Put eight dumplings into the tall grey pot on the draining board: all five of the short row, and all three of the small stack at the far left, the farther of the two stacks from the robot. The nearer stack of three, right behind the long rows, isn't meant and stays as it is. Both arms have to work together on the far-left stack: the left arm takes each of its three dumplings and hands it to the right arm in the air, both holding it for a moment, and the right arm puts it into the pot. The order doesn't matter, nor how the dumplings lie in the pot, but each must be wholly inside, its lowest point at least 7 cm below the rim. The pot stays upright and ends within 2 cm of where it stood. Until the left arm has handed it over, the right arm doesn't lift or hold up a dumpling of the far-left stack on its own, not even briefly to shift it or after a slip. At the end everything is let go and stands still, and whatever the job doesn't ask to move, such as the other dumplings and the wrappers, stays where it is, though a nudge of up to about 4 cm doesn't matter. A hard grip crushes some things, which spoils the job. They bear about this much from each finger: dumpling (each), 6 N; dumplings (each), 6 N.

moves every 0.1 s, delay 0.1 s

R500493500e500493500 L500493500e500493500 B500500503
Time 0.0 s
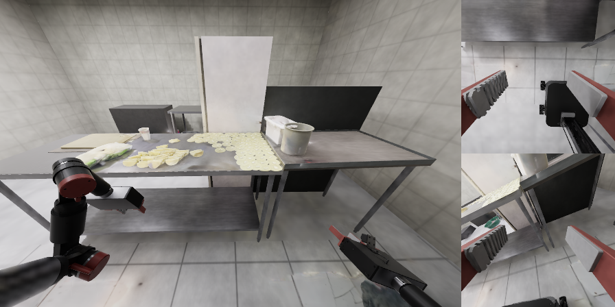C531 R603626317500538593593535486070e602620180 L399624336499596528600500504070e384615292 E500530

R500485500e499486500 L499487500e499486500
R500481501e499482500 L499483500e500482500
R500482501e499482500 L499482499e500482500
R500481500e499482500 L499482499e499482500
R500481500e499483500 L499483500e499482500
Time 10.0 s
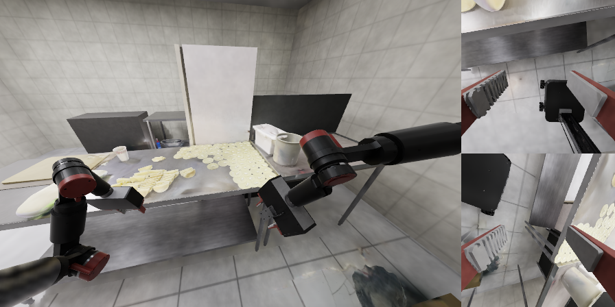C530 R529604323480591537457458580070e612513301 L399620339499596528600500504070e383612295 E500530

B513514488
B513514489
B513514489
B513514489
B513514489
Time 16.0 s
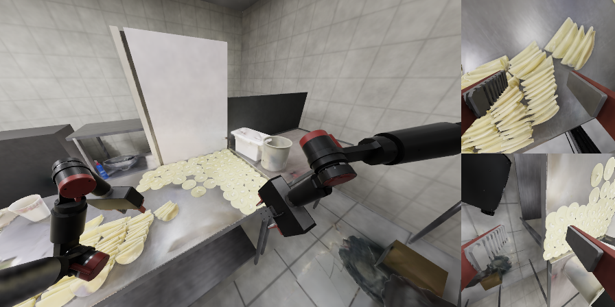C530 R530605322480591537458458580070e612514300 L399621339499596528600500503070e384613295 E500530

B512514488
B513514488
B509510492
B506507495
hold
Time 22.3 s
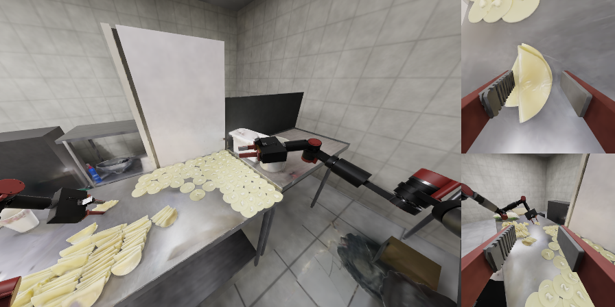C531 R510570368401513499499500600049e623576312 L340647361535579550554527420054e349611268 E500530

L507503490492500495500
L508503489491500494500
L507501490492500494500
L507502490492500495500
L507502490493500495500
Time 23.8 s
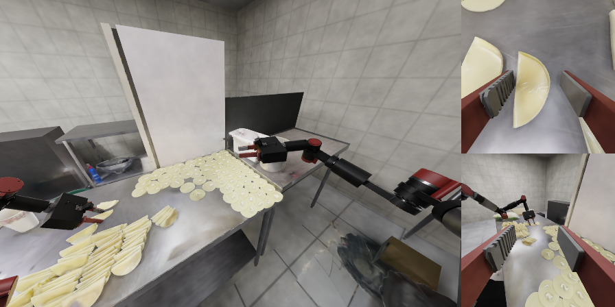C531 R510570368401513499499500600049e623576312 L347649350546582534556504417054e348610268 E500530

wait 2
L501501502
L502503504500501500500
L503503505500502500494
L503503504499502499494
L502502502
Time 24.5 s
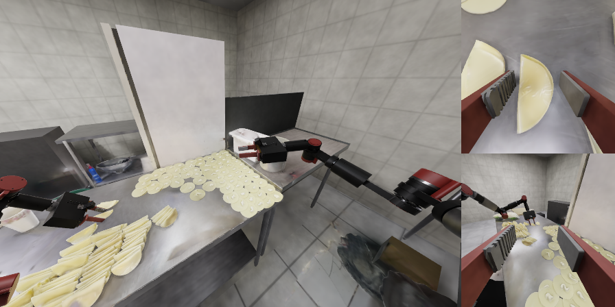C531 R510570368401513499499500600049e623576312 L348649352547582533554504416050e348609269 E500530

L501501501
L501501501500500500488
L500500501501500500488
L500500500501500501493
L499500499
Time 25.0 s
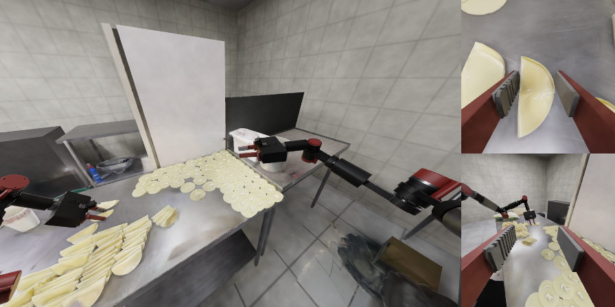C531 R510570368401513499499500600049e623576312 L348649352547582533554504416040e348609270 E500530

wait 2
L500499500
hold
L500498500
L500498500
L500496500
L500495500
L501497500
hold
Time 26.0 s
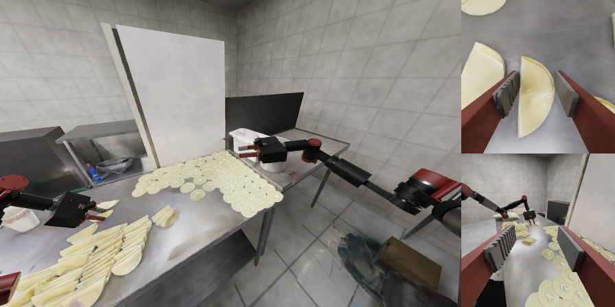C531 R510570368401513499499500600049e623576312 L348649352547582533554504416039e348609270 E500530

hold
hold
L500489501
L501479501
L509465502500501499500
L516456503
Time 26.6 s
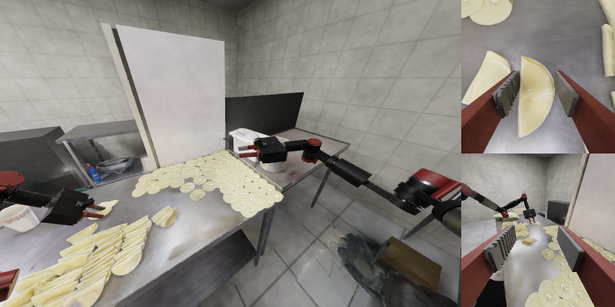C531 R510570368401513499499500600049e623576312 L350641352547582533554503416039e348607272 E500530

L538454507502503494500
L557457510503505490500
L566461512503506490500
L571462513504506490500
L572463513504506489500
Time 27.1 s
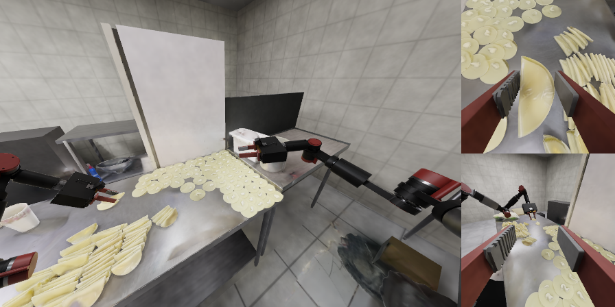C531 R510570368401513499499500600049e623576312 L375621356559574532549499413039e352606280 E500530

L573463512503506489500
L572465511503506489500
L574465512504506489500
L574466511503506489500
L574467510503506489500
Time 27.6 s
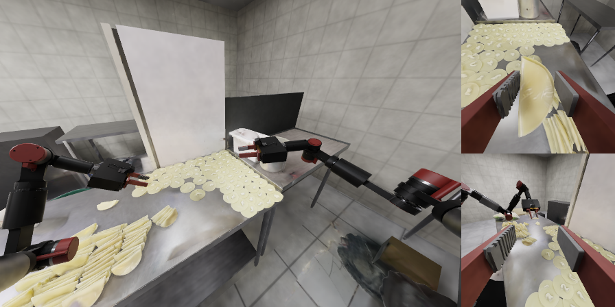C531 R510570368401513499499500600049e623576312 L413602362576558528538495408039e367609292 E500530

L574469508504507486500e544507521
L573471507505509483500e548509517
L573473507505509482500
L573474506505509482500
L573475505505509482500
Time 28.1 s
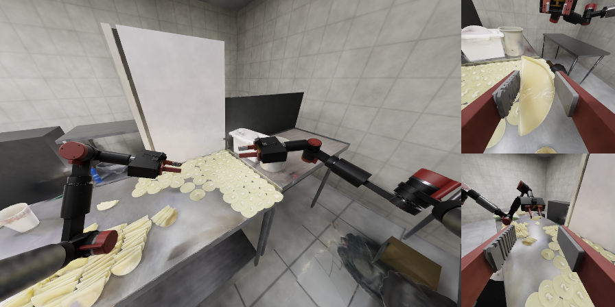C531 R510570368401513499499500600049e623576312 L452586366593531519523493403039e390612301 E500530

L574475504504509482500
L570476504504509483500
L569477504504509483500
L559480503503507486500
L549483502502506488500
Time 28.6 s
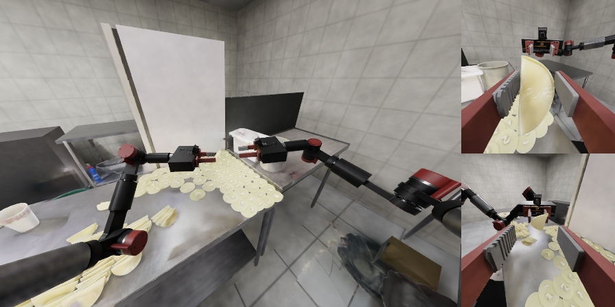C531 R510570368401513499499500600049e623576312 L489575369600500505505497400039e414612304 E500530

L534487501502504491500
L523491500501503494500
L511495500501502497500
L503497500
hold
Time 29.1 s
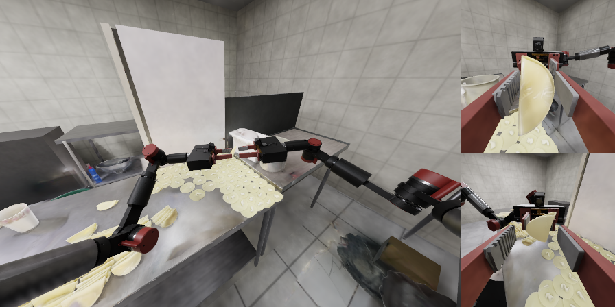C531 R510570368401513499499500600049e623576312 L503571369599488499499499400039e423608305 E500530

hold
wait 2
R496506501
R492511502
R487513502
R484514501499501500500
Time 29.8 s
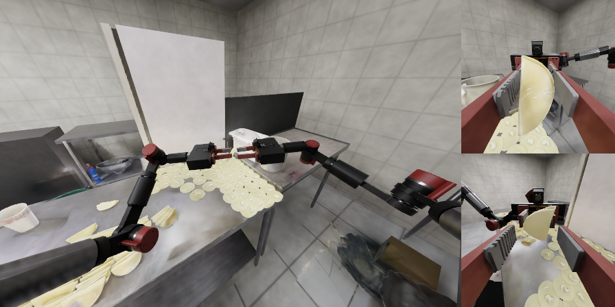C531 R508572369401512499499500600049e621577312 L503571369599488499499499400039e423608306 E500530

R482510500
R482505500
R484502499
R488501500
R494500500500500500488
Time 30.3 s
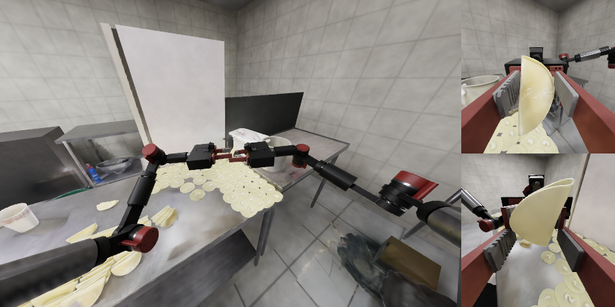C531 R500576369401512500500501600049e616580313 L503570369599488499499499400039e423608306 E500530

R498500500500500500488
R500500500501500500494
hold
hold
hold
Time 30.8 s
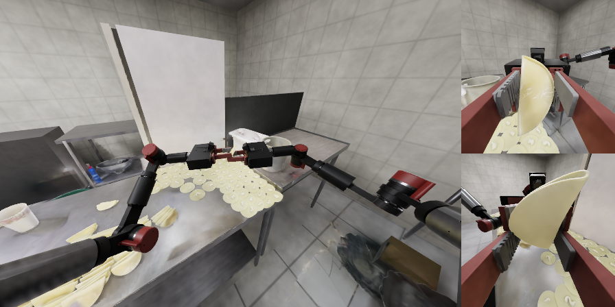C531 R499576369401512500500500600039e615580314 L503570370599488499499499400039e423608306 E500530

hold
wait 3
L500500500500500500513
L500500500500500500513
L500500500500500500507
hold
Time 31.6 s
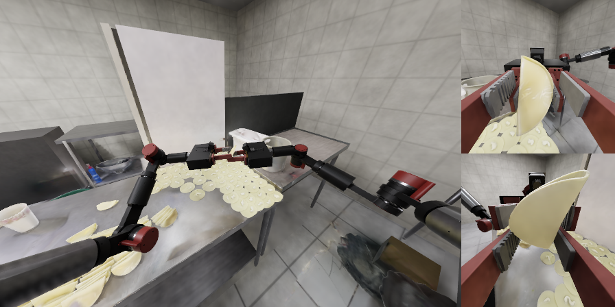C531 R499576369401512500500500600039e615580313 L503570369599488499499499400052e423608306 E500530

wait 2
R510498500 L490501500
R520497500 L480502500
R539498502500500496500 L463506501500499502500
R554498503500501493500 L449508500500499503500
R570504508503503480500 L437514501499496511500
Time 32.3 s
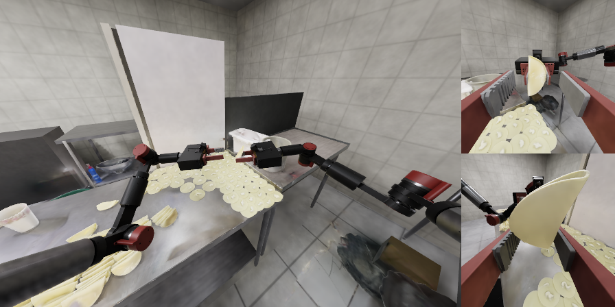C531 R511577369401517500500500600039e622576311 L491572369599489499499500400052e416609306 E500530

R581510512504503468500 L428519502499492519500
R586511514505504465500 L425522502500491522500
R587511514505504464500 L422523501501492523500
R586510513505504464500 L423523501500492522500
R588508515505504463500 L421523501500491523500
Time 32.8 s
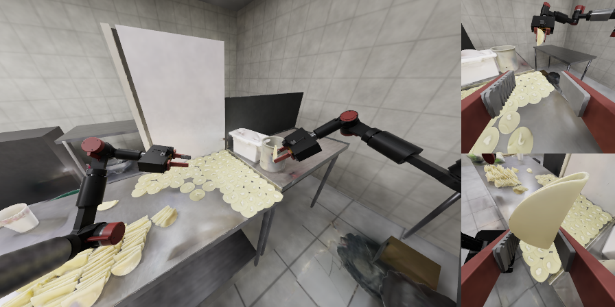C531 R555583376428568509505492600039e634551306 L453583370596524512512501401052e391607305 E500530

R585506513504504466500 L422524500500492522500
R581504511504503469500 L422525499500492521500e463485491
R577503511504503472500 L423527497500493517500e467489488
R571501510503503474500 L425527496500495511500
R561500508503503478500 L424528495499496510500
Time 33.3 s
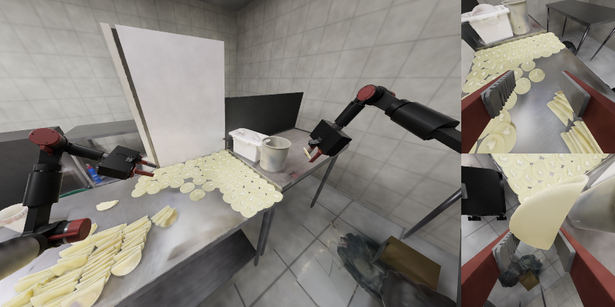C531 R599587382479596518503482598039e630534303 L412596370579556524523509403052e369600300 E500530

R549499507502502483500 L425530494499496510500
R534499505501501488500 L425531494499496509500
R522499503501501492500 L425532494499496509500
R510499501501500497500 L425531493499496510500
R502499500 L426530493499496509500
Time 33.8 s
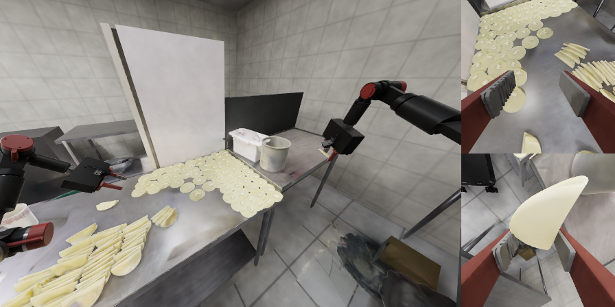C531 R619588385504598521501479598039e628531302 L372614367566569528528513405052e354593291 E500530

L432530494500496509500
L440531495500496508500
L459533496500496507500
L477534498500497507500
L490529498499498505500
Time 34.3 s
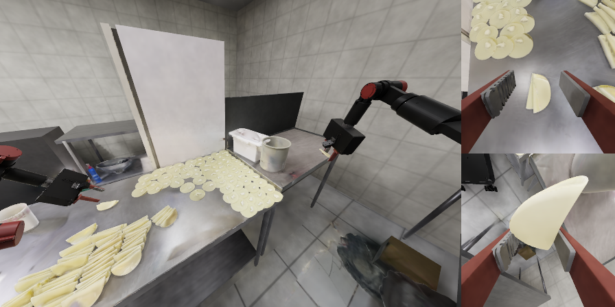C531 R619588385504598521500479598039e628531302 L341633364551579533532518407052e346585287 E500530

L496519499
L499509500
L500502500
hold
hold
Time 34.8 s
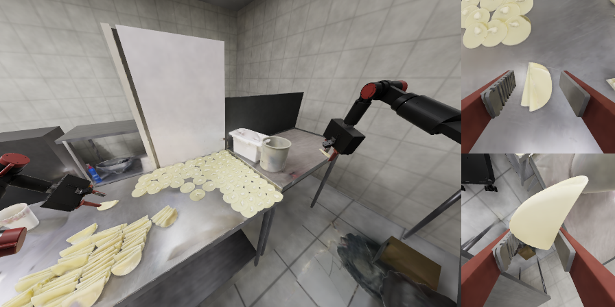C531 R620587385504598521500479598039e628531302 L340638364549581533532518407052e347588286 E500530

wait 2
L500509501500499501500
L499519502500498501500
L499520500
L499516500500498500500
L500513499
L500512498
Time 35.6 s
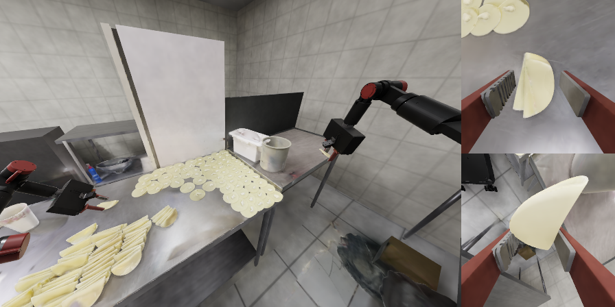C531 R620587385504598521500479598039e628531302 L340646365548581534535518408052e347592285 E500530

L501506496
L503501495
L503501491498501499500
L504502488497500499500
L504501489497500499500
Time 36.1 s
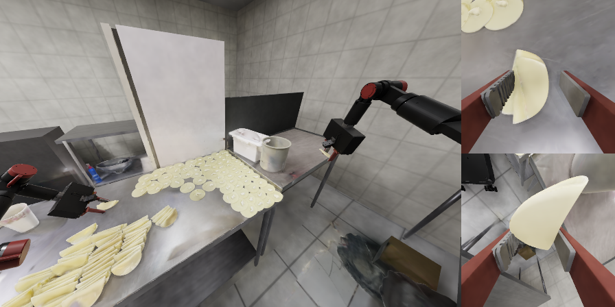C531 R620587385504598521500479598039e628531302 L341648362548581533535517408052e348596282 E500530

L504502487496501499500
L504500489497500499500
L504501488497500499500
L504503487496500498500
L504502488495500498500
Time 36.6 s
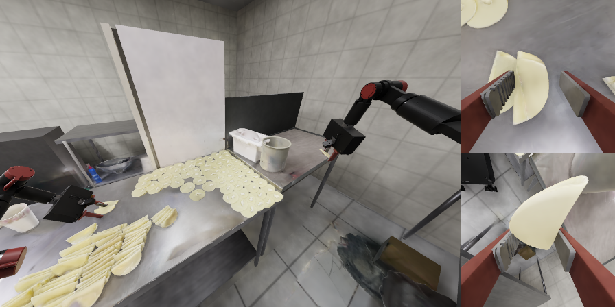C531 R620587385504598521500479598039e628531302 L344649356551582528535510407052e347599279 E500530

L504501489496500499500
L504501489497500499500
L504502489
L503500492
L502499495
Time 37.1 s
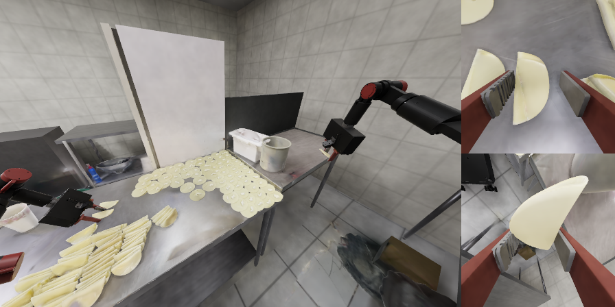C531 R620587385504598521500479598039e628531302 L346649351552582525535506407052e347600277 E500530

L500498498
L499497502
L498497505
L498498504
L500499502
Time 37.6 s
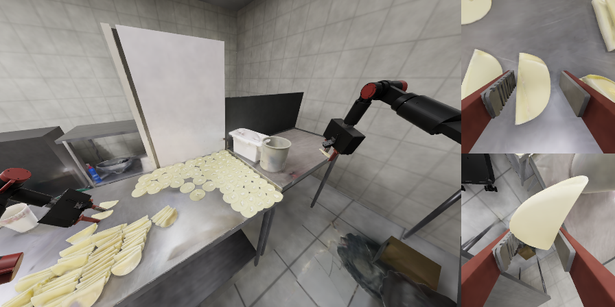C531 R620587385504598521500479598039e628531302 L346649351552582523535504406052e347600277 E500530

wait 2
L500501501
L501503502
L503503503499501500495
L503503503499501499495
L502503502
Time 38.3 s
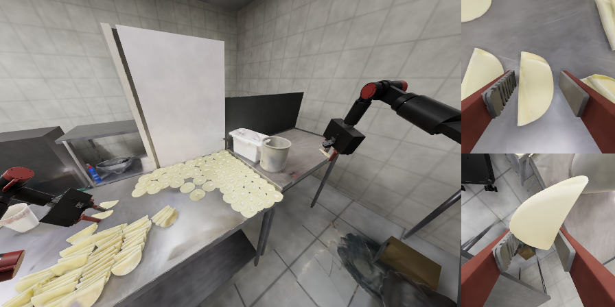C531 R619587385504598521500479598039e628531302 L346649352553582523535503406049e347599278 E500530

L501502500
L500501500500500501488
L500500501500500501488
L500501501500500500493
hold
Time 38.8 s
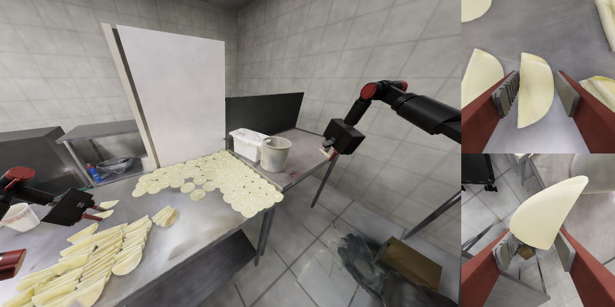C531 R619587385504598521500479598039e628531302 L346649352553582522535503406040e347599279 E500530

hold
hold
L499499501
hold
L500499501
L500499500
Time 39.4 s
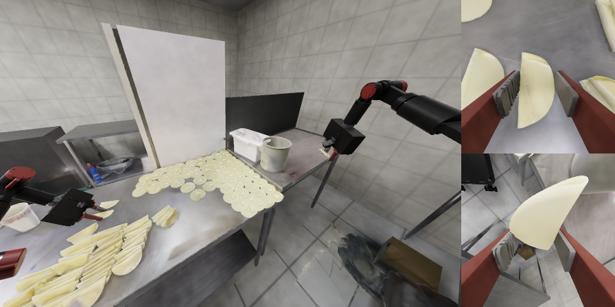C531 R620587385504598521500479598039e628531302 L346649352553582522535503406039e347599279 E500530

L500497500
L500495500
L500497500
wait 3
L501489500
L501479500
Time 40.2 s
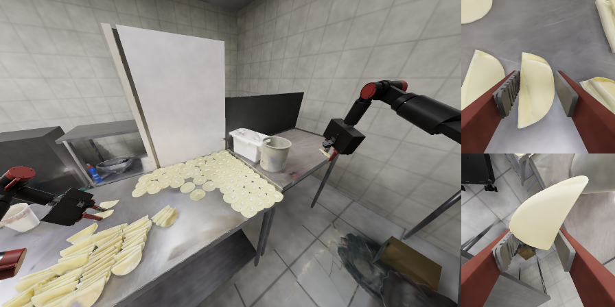C531 R620587385504598521500479598039e628531302 L346648352552582522535502406039e347598280 E500530

L509466502501501499500
L517456503
L539455507501502495500
L558457510502503490500
L569461511502504489500
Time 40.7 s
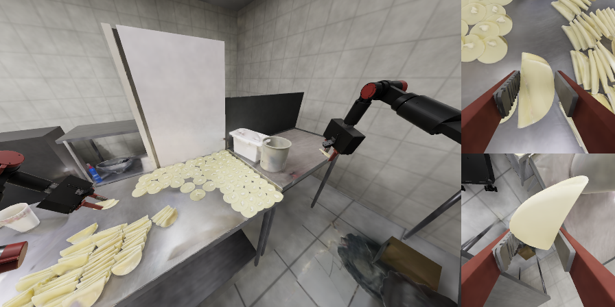C531 R620587385504598521500479598039e628531302 L358629354557579522534501406039e348597282 E500530

L571463512502504490500
L573464513503505489500
L574464512503504489500
L574465511502504489500
L573467511502504489500
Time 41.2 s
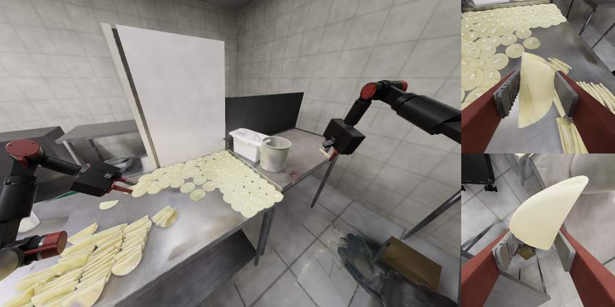C531 R620587385504598521500479598039e628531302 L397609360573565520528498404039e362603292 E500530

L573468510502504489500
L575468509502504488500e543506522
L572471508503505486500e546508518
L574471508503506483500
L574473507503506482500
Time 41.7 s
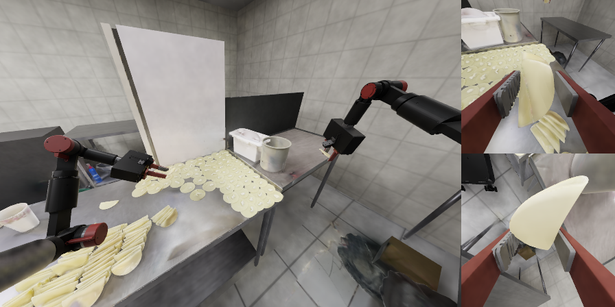C531 R620587385504598521500479598039e628531302 L436593365588544516519497402039e383607302 E500530

L574474506503506482500
L573476505502506482500
L574477504502506482500
L572477504503506482500
L571477504503506483500
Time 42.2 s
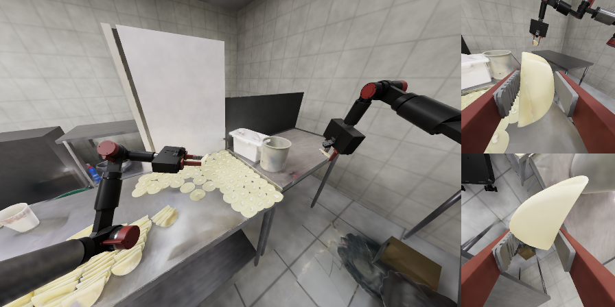C531 R620587385504598521500479598039e628531302 L475579368599511507507497400039e407611305 E500530

L560481503501505486500
L548484502501504488500
L534489501501503492500
L523492500501502495500
L511495500
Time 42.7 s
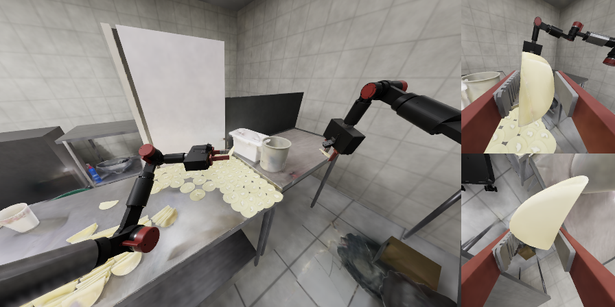C531 R620587385504598521501479598039e628531302 L501572369600491499499499400039e424609305 E500530

L503498500
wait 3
B503496505
B505492509
B508488514
B510485514
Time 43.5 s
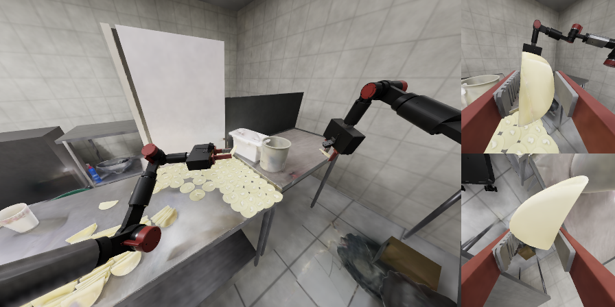C531 R620587385504598521500479598039e629531303 L503571369599489499499500400039e426608305 E500530

B511484517
B511484517
B511484517
B511485517
B511485517
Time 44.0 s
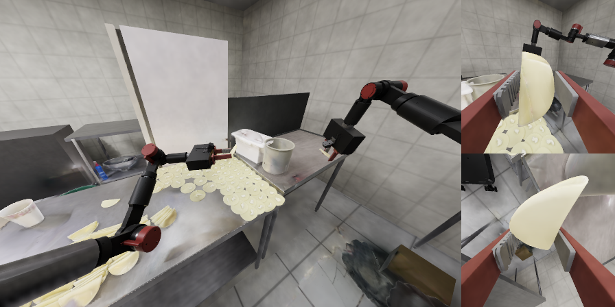C530 R618582385504598521500479598039e627525302 L501565368599489500500500400039e424602304 E500530

B511485517
B511485517
B511484517
B511484517
B511484517
